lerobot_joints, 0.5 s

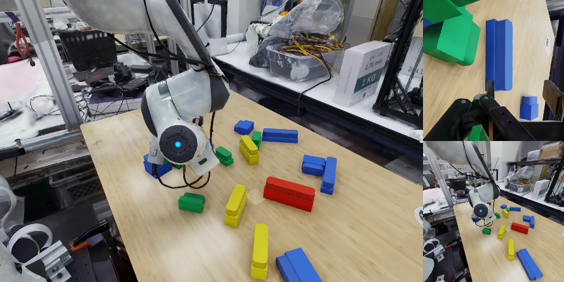R joints -12 19 21 -139 118 140 -59, 526 192 93, 48 70 -53, 47 30 83, 58. Camera 220 -395 524, 43 71 -56, 83 -55 -5
{"j1.pos": -12.2, "j2.pos": 19.2, "j3.pos": 20.7, "j4.pos": -138.8, "j5.pos": 117.6, "j6.pos": 139.8, "j7.pos": -58.6, "grip.pos": 66}

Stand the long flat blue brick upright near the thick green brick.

{"j1.pos": -12.1, "j2.pos": 19.8, "j3.pos": 20.7, "j4.pos": -138.3, "j5.pos": 117.8, "j6.pos": 139.9, "j7.pos": -58.8, "grip.pos": 66}
